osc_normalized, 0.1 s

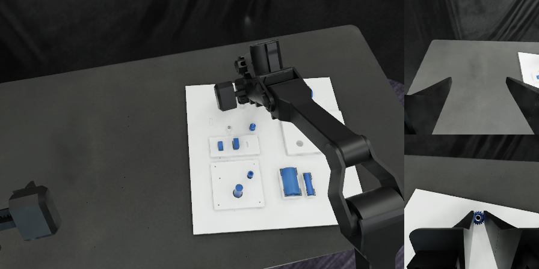R 602 -225 49, 66 2 -75, 3 -100 0, 12. L 357 241 291, 77 -2 -64, -1 -100 2, 86. Camera 152 -6 749, 44 -10 -89, -25 -97 -1

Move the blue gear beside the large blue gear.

[0.003, 0.000, -0.005, -0.006, 0.033, -0.001, 0.83, 0.000, 0.000, 0.000, 0.000, 0.000, 0.000, -1.00]
